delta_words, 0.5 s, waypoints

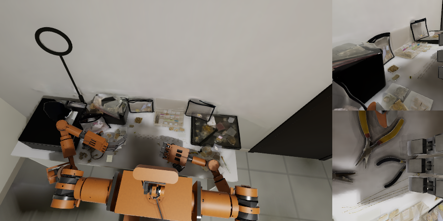R 68 1321 397, 14 97 18, 36 12 -92, 53, tips -134 -49 134, -152 -110 132, -129 -138 130, -107 -165 118. L -405 1206 548, 9 34 94, 94 -33 3, 121, tips -132 38 143, -217 178 107, -192 209 105, -161 232 94. Camera 1356, 2 85 53, 100 -2 0

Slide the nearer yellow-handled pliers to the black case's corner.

R left 1 down 3 near 1 tipaway 0 close 1t500500500i500500500m500500500 L right 2 up 1 away 1i501499501r501499501
